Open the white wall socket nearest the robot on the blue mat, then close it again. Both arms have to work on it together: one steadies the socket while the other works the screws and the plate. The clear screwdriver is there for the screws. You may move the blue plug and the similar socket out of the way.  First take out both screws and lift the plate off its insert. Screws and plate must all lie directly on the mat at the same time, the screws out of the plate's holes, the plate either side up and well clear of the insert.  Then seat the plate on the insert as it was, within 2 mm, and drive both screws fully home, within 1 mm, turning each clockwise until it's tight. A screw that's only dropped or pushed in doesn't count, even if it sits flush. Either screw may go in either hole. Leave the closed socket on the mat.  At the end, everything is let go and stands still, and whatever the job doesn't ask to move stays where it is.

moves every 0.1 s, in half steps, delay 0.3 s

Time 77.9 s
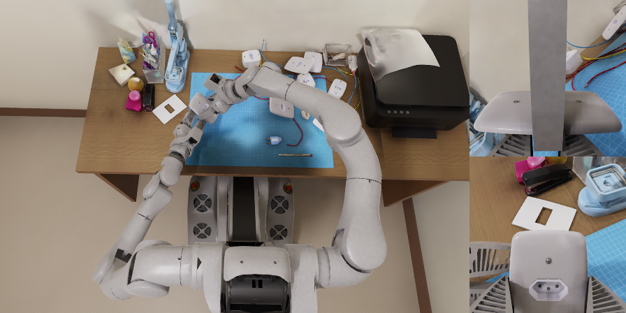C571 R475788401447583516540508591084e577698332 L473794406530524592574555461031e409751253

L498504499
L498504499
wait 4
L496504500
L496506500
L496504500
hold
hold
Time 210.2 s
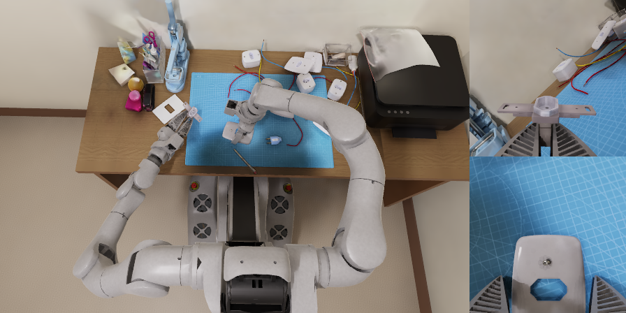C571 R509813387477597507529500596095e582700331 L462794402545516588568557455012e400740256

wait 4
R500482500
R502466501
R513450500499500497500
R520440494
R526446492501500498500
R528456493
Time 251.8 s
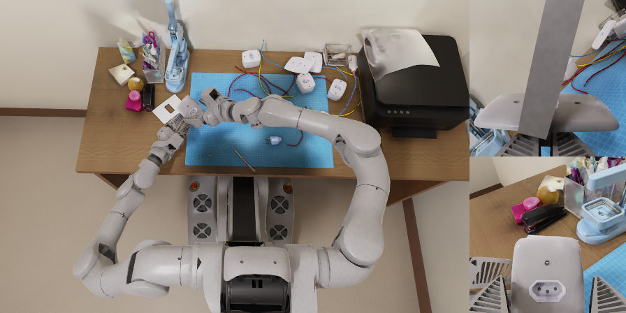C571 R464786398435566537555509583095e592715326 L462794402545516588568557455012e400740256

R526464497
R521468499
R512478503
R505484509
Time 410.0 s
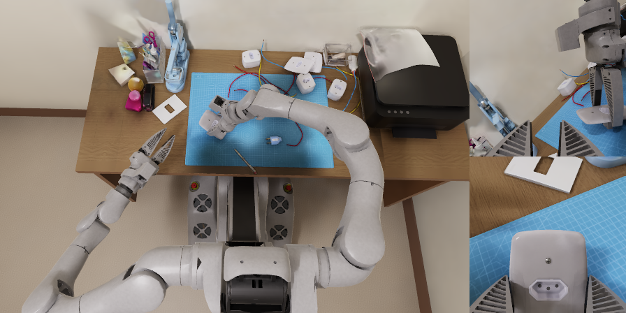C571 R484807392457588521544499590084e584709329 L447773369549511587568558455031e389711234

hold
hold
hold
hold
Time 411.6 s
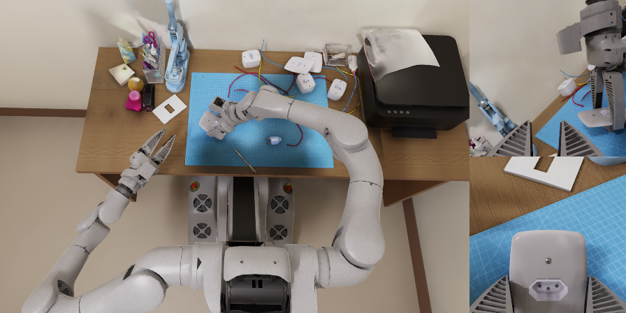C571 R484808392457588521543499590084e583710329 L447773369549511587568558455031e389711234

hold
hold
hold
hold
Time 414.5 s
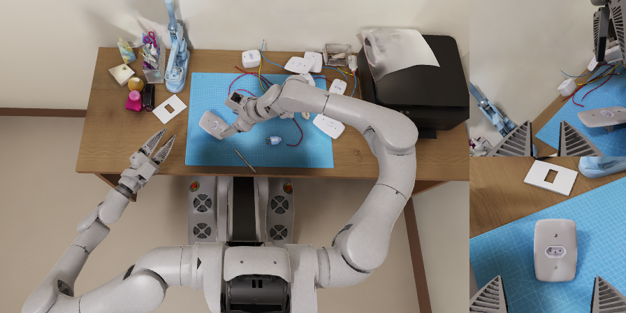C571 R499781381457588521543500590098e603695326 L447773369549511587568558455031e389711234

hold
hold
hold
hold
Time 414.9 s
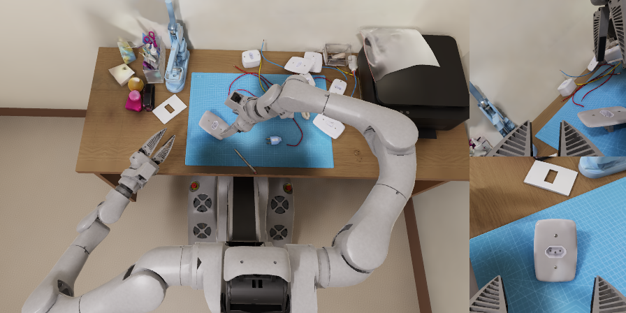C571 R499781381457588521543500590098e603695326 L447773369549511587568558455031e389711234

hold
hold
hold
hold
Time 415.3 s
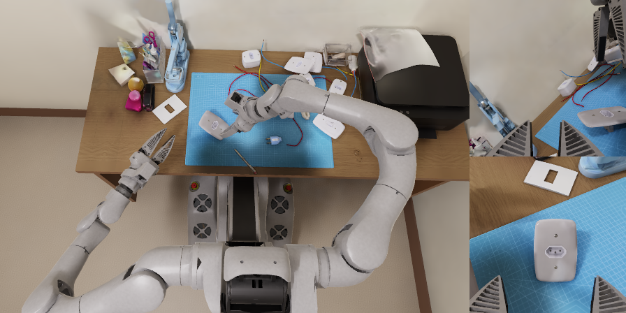C571 R499781381457588521543500590098e603695326 L447773369549511587568558455031e389711234

hold
hold
hold
hold
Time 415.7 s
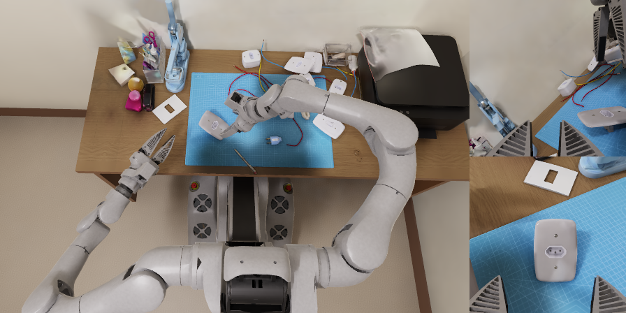C571 R499781381457588521543500590098e603695326 L447773369549511587568558455031e389711234

done
